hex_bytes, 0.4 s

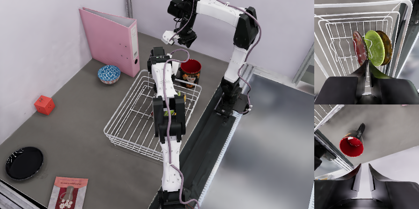R 138 818 1032, -16 99 -1, -63 -9 77, 24. L 43 880 767, 26 90 36, 90 -9 -43, 7. Camera 1031, 0 78 63, 100 0 0

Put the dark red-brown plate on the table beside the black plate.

800800800800800800BBA8E387C5E569F8847B5FFF
